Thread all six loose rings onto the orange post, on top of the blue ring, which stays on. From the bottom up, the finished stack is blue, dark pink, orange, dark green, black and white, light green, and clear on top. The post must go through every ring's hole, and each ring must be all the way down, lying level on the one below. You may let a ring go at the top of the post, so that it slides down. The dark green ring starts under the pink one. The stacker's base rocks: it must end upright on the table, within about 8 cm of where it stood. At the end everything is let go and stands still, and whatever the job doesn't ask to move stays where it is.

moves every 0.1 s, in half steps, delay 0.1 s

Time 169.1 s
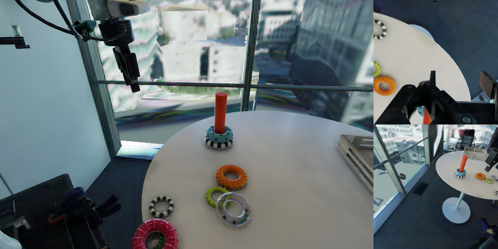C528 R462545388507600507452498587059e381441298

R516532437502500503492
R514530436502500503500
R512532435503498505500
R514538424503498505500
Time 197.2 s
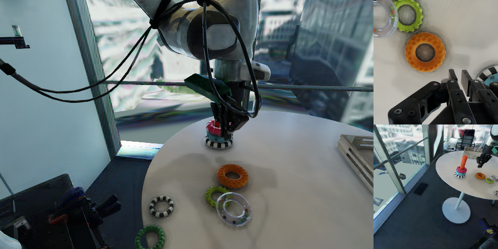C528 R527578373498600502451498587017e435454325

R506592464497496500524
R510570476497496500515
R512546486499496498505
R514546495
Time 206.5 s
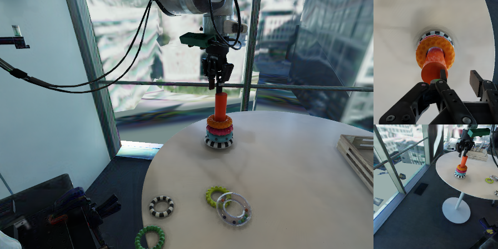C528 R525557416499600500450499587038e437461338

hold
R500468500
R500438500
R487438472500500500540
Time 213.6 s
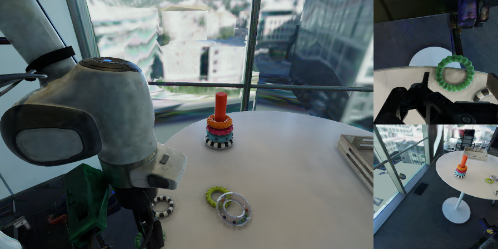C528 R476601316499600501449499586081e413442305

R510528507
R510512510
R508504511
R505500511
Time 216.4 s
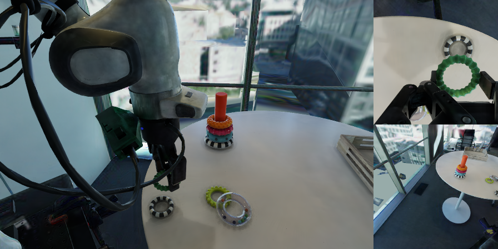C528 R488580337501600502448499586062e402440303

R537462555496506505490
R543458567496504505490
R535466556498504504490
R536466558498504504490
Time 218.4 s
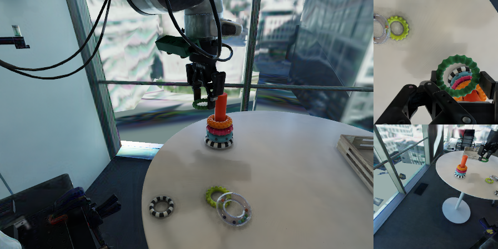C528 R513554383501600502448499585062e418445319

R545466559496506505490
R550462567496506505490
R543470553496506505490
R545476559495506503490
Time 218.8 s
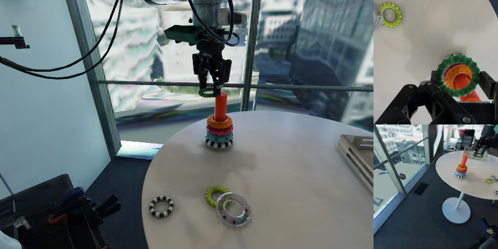C528 R518549392501600502448498586062e423447323

R548482564495506503490
R550484567495506503490
R547486555495506503490
R539506538495506503490
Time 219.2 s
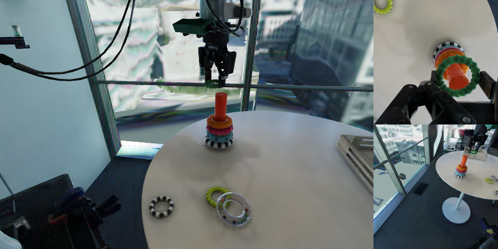C528 R522547402501600503448498586062e428451328

R533522523495506503490
R526530513495506503490
R521530509495506503490
R520522508496506501490
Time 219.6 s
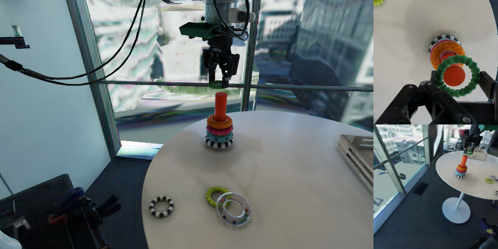C528 R526550407500600502448498586062e433455333

R517516507496506501490
R519510506
R519510506
R521510505
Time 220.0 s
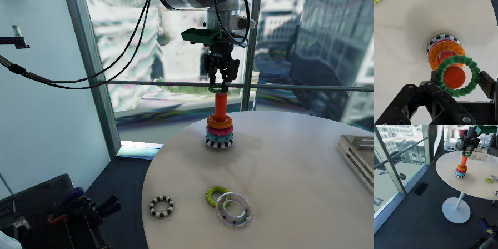C528 R526554409498600502448498586062e435457334

R520510503
R518506502
R516502498
R517498496
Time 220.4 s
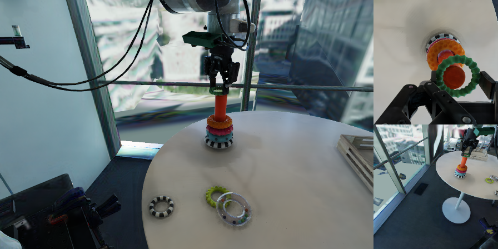C528 R527556410498600501449498586062e436459335

R517496496
R517494496
R517494496
R513496493
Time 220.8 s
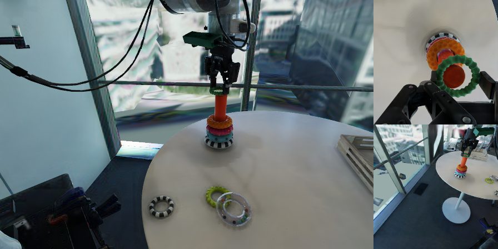C528 R527556410498600502449498586062e436459336

R510498490
R507500490
R503500490
R500500493
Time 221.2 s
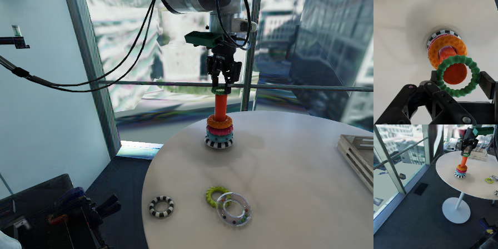C528 R529555410499600501451499587062e437460336

R498498497
hold
hold
hold
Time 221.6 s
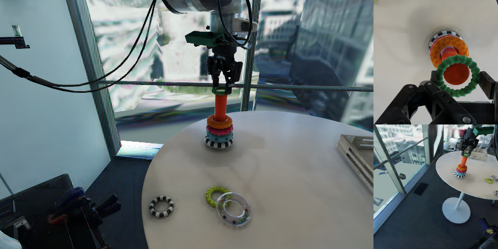C528 R529555409499600500451499587062e437460336

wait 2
R498510501
R500520500
R500530500
R500536500
R501538502
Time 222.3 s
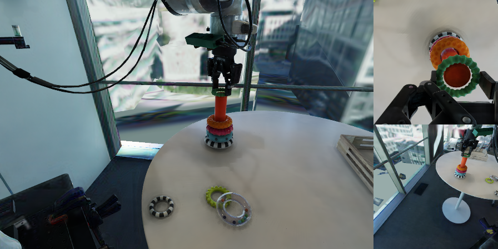C528 R529557409498600500451499587062e438460336

R502536503
R501530502
R501524502
R501516502502498496514
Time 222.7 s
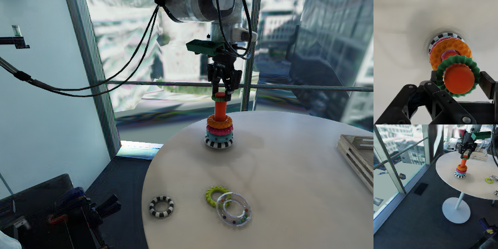C528 R529562409498600499451500587062e439462337

R500510500502498496514
R498506501504498495514
R498504501505500497508
R498504501
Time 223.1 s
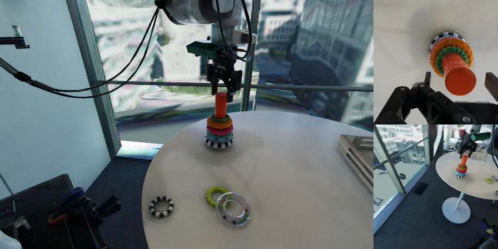C528 R529563409498600499451500587076e439462338

R496504501
R494502499
R494500499
R493496497
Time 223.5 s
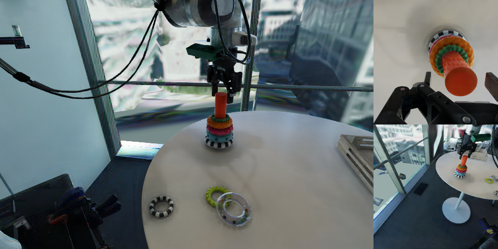C528 R530564409499600500451500587077e439462338

R494492499
R496494498
R497466500
R498440501
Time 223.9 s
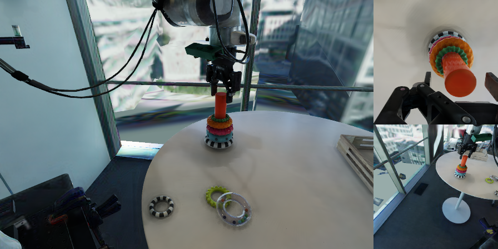C528 R529563409500600501450499587077e438461337

R486422480
R471414459
R455438436
R443468420
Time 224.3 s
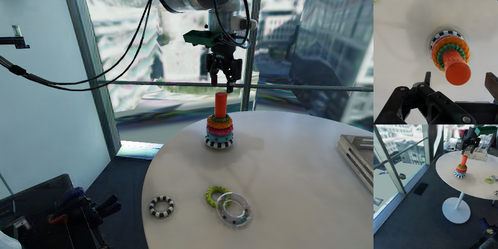C528 R528553407501600502451499587077e434457333

R435494412498498504500
R448504434
R450516437
R453524438
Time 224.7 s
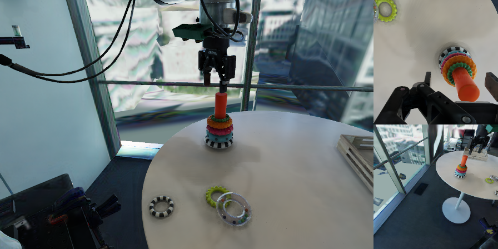C528 R520550396500600500452500588077e427450326

R452532429
R464524442
R464528442
R464532442
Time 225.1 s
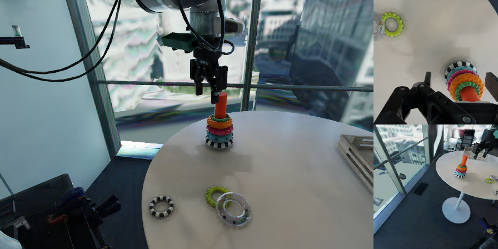C528 R514555387500600500451500587077e421446322

R459540436
R470530450
R470532448
R469534446
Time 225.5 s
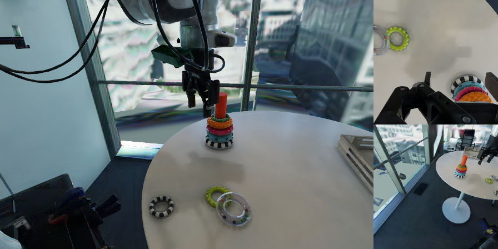C528 R508561378500600499451500587077e417444318

R466540438
R474530453
R472530451
R470532448
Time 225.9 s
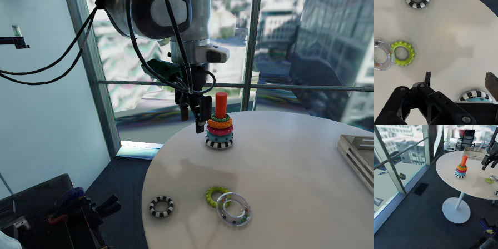C528 R502568370499600499451500587077e414443315

R467538440
R476526453
R475528451
R474530450
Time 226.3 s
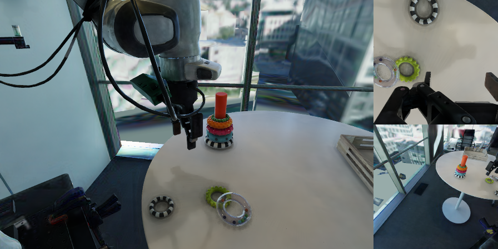C528 R497574362499600499451500587077e411442313

R470536440
R479526453
R477528450
R476530449
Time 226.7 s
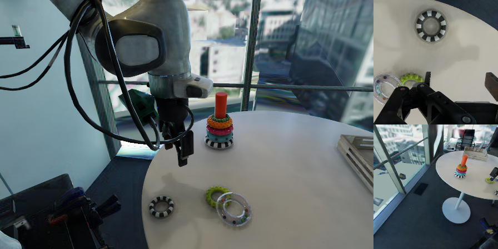C528 R491581354499600500451500587077e410441311

R475534444
R482526454
R485522459
R493516466
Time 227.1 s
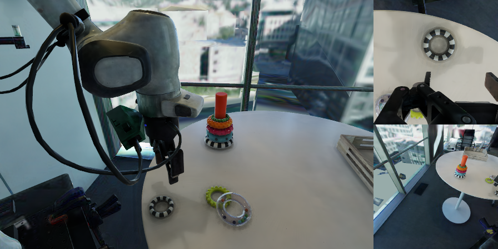C528 R485587346499600500451500587077e409441309

R495514469
R497510472
R503506476
R505504479
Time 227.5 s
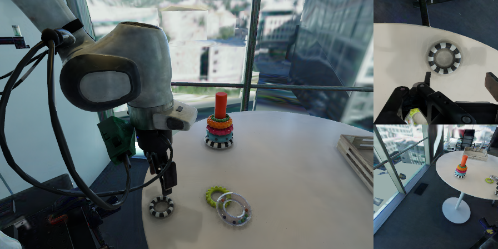C528 R482591342499600500451499587077e409441309

R507502483
R508500484
R510500486
R511500485
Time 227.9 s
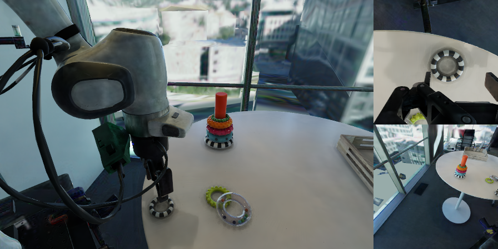C528 R480593339499600500451499587077e409441309

R513498488
R516496491
R518494494
R520492498
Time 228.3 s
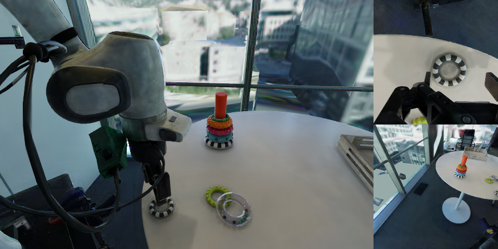C528 R479593338499600500451499587077e409441308

R520492498
R519492499
R516494501
R510496503
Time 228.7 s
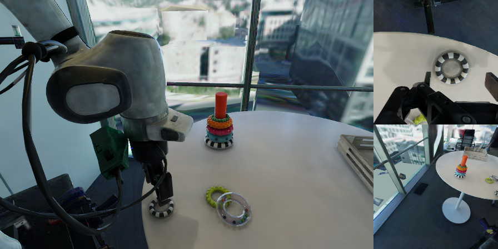C528 R481593337500600501451499587077e409441308

R504498502
hold
hold
R496502501
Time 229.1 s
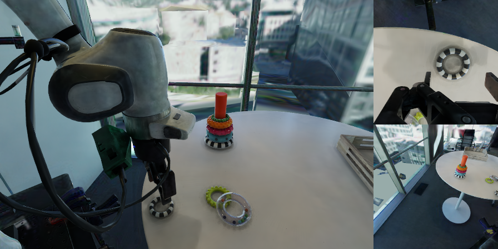C528 R482592337501600501451499587077e409441308

R497502500
hold
hold
hold
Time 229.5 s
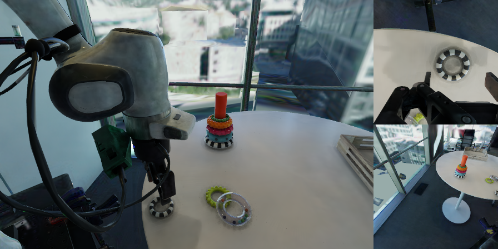C528 R482592337500600501451499587077e409441308

R501532502
R502560503
R503578505
R503586505
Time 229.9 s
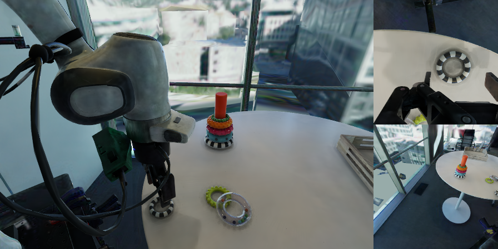C528 R481595337499600501450499587077e412442310

R506570505
R507550507
R510530510
R508514511
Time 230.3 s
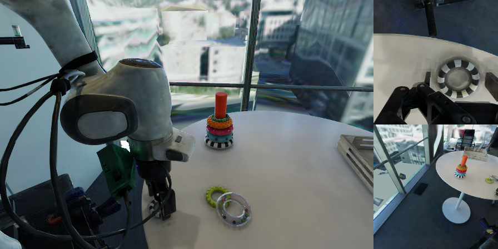C528 R481604336498600500450499587077e421445315

R505506511
R504504509
R501504509
R501504509
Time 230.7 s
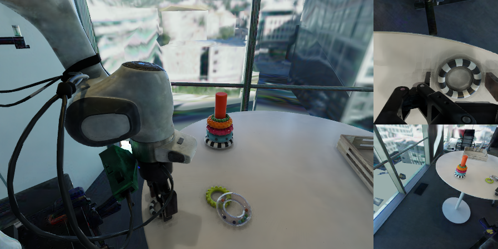C528 R482605337498600500450499587077e423446316

R500504507502500499460
R500504503500500500460
R500504500500500500460
R502502499500500500460
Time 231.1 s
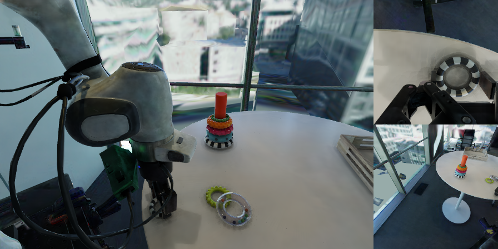C528 R482605338499600501450499587062e423446316

R499502498500500500460
R499502498500500500460
R499502498500500500460
hold
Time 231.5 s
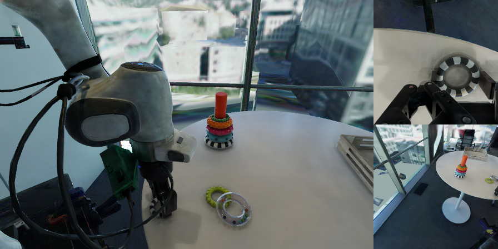C528 R482605338499600501450499587062e422445316

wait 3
R499480498
R500458500
R510416515
R518378529
R536358553500510500490
R545354574499520498490
R552368590499526498490
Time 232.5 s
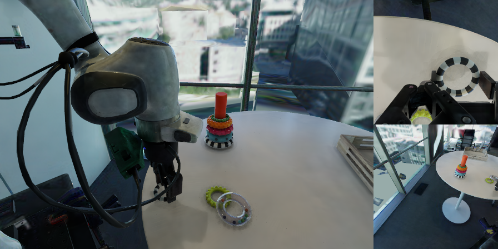C528 R486594343499600502452498588062e415443312

R557386597497530500490
R561400599496534501490
R565408598494536502490
R568412599492536503490
